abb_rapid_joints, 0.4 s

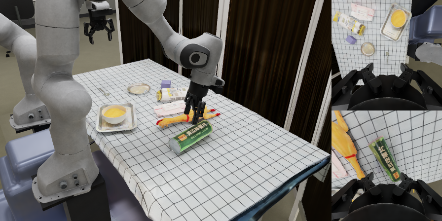R joints 8 10 -15 -132 2 127 -34, 456 -311 118, -25 2 -97, -33 -94 7, 85. L joints 1 -41 1 -153 -1 113 46, 336 254 312, 2 -3 -100, -100 -2 -2, 85. Camera -143 -1017 700, 48 71 -51, 83 -56 0
T_ROB_R: MoveAbsJ [7.6,10.1,-14.6,-131.8,2.1,126.7,-33.9], vmax, fine, tool0;
T_ROB_R: g_MoveTo 84.9;
T_ROB_L: MoveAbsJ [0.8,-40.9,0.7,-152.7,-1.1,112.8,45.9], vmax, fine, tool0;
T_ROB_L: g_MoveTo 84.9;

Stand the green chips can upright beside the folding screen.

T_ROB_R: MoveAbsJ [6.3,14.8,-13.2,-127.4,0.5,124.4,-45.8], vmax, fine, tool0;
